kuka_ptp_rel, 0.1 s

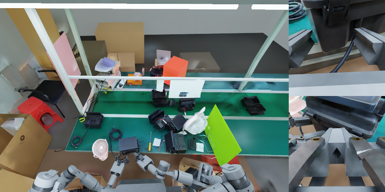R joints 122 -91 -141 -87 -9 54 44, 395 53 105, 66 52 -55, 62 -78 0, 0. L joints 57 79 26 -72 42 85 -137, 433 161 32, 91 -27 -32, -28 -96 0, 61. Camera -114 -7 1389, 69 -2 -73, -4 -100 0

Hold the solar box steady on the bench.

R: PTP_REL {A1 0.10, A2 -0.03, A3 0.08, A4 -0.10, A5 0.14, A6 0.19, A7 -0.13}
L: PTP_REL {A1 -0.09, A2 0.07, A3 -0.04, A4 0.14, A5 -0.10, A6 -0.12, A7 0.02}
L: GRIP(62.4)
